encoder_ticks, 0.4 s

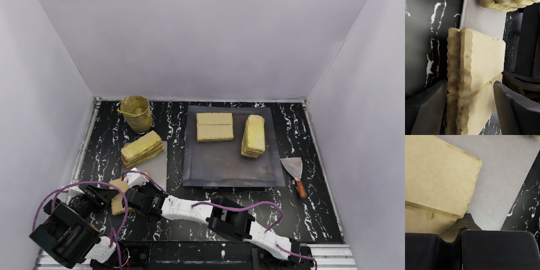R joints 74 143 112 -20 43 13, 266 218 26, 78 26 -57, 52 -77 37, 0. L joints 58 86 25 -14 65 4, 223 371 42, 83 -40 -39, 19 -45 87, 57. Camera -82 31 985, 53 -2 -85, 0 -100 3
2892,3669,3318,1818,2535,2198,0,2705,3031,2328,1886,2793,2096,57

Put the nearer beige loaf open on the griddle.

2892,3669,3318,1818,2535,2198,0,2680,3011,2304,1931,2897,2005,51
